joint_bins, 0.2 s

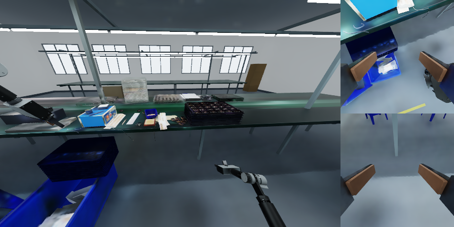R joints 111 -78 -86 -79 18 52 -9, 711 -447 -343, 76 4 -65, 3 -100 -2, 74. L joints -91 52 98 -103 -150 52 19, 574 630 174, 40 -13 -91, -30 -95 0, 74. Torso joints 338. Base. Head 0 25. Camera 122 1 445, 91 0 -42, 0 -100 0

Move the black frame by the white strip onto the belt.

128 128 128 128 128 128 128 255 128 128 128 128 128 128 128 255 128 135 125 125 128 128
